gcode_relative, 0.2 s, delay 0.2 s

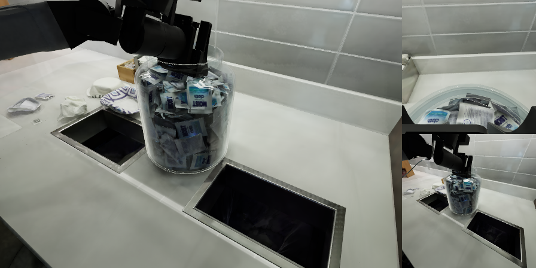R 558 -276 208, 93 3 -35, 2 -100 -3, 55. Camera 169 -568 406, 64 45 -62, 58 -81 2

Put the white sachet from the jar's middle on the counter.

G91 G1 X0.0 Y0.0 Z0.5 A0.0 B0.0 C0.0 S56.5
